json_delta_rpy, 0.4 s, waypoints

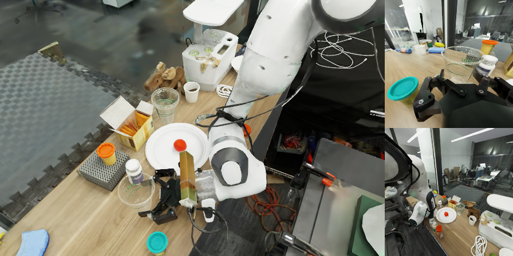R 590 225 47, 79 55 -26, 57 -82 0, 83. Camera 295 430 723, 34 -56 -75, -86 -52 0

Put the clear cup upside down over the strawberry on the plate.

{"arm": {"position": {"x": 2.2, "y": 0.6, "z": -4.5}, "rotation": {"roll": 0.0, "pitch": 0.2, "yaw": 0.0}}}
